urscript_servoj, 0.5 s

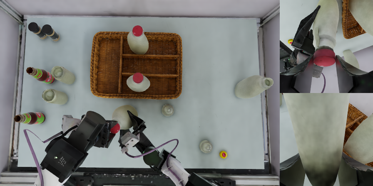R joints 59 110 37 73 17 -19, 299 65 112, 75 67 0, 63 -70 34, 45. L joints -33 88 96 -80 0 -111, 261 97 249, 26 -18 -95, 94 -17 29, 37. Camera 302 1 1008, 11 0 -99, 1 -100 0
servoj([1.0283, 1.9284, 0.6405, 1.2722, 0.2949, -0.3401]) # right
rq_move(120) # right
servoj([-0.5767, 1.5364, 1.6770, -1.4034, 0.0023, -1.9455]) # left
rq_move(144) # left

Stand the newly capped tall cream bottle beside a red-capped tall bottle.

servoj([1.0250, 1.9228, 0.6361, 1.2885, 0.2887, -0.3368]) # right
rq_move(167) # right
servoj([-0.5661, 1.5300, 1.6475, -1.3757, 0.0079, -1.9266]) # left
rq_move(177) # left
